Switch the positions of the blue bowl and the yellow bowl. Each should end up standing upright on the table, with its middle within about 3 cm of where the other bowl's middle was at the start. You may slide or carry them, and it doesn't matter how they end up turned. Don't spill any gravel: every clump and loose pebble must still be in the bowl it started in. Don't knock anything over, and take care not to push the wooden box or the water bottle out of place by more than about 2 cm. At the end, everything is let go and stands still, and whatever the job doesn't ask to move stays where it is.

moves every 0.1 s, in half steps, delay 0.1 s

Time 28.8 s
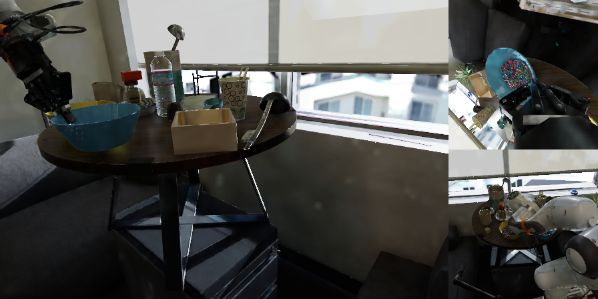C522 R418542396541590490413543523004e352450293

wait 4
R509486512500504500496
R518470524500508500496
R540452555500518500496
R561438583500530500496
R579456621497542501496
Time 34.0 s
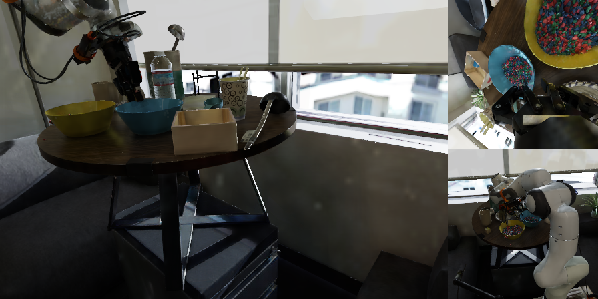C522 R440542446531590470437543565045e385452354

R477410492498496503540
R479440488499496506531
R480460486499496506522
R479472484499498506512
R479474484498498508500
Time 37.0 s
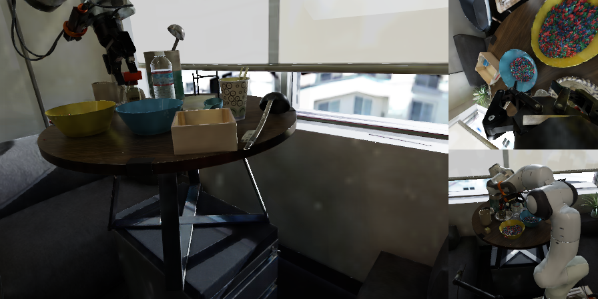C522 R437529445530591470435542563089e383450352

done
